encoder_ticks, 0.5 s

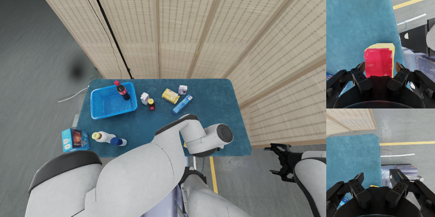R joints -19 -43 -31 -149 -22 109 11, 203 -534 305, 0 0 -100, -100 1 0, 85. L joints -33 18 -27 -120 12 135 -7, 296 -242 134, -1 2 -100, -97 26 1, 81. Camera 236 -18 841, 37 0 -93, 4 -100 1
1832,1560,1699,350,1802,3291,2168,85,1669,2256,1745,680,2183,3581,1967,81

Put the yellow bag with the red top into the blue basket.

1832,1560,1699,350,1802,3291,2170,85,1669,2259,1746,674,2182,3602,1961,21
